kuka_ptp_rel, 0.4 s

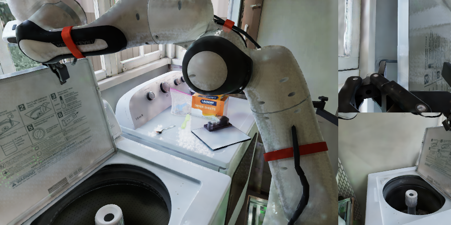R joints 2 26 -1 -66 -28 114 -69, 786 -82 374, 38 -43 -82, -87 13 -48, 82. Camera 130 475 606, 34 -83 -44, -93 -38 0

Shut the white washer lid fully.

PTP_REL {A1 -0.14, A2 -0.11, A3 0.24, A4 -0.16, A5 -0.21, A6 0.03, A7 0.16}
GRIP(82.5)
